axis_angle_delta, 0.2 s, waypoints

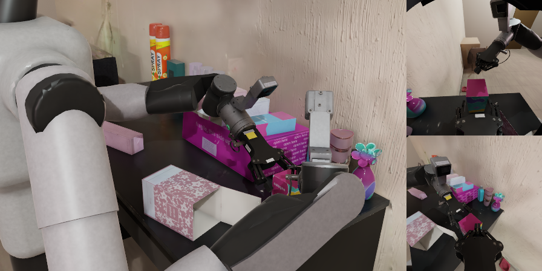R 441 -239 171, 65 64 -41, 70 -71 -1, 0. L 448 -159 110, 0 -87 -50, -100 0 0, 70. Camera -118 -704 559, 51 76 -41, 83 -56 0

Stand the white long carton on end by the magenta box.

right position: -0.1 0.1 0.2; rotation: 0.49 -0.64 0.59 0.2
left position: 0.0 0.7 0.6; rotation: -0.73 0.47 -0.50 0.4; gripper: 7.0
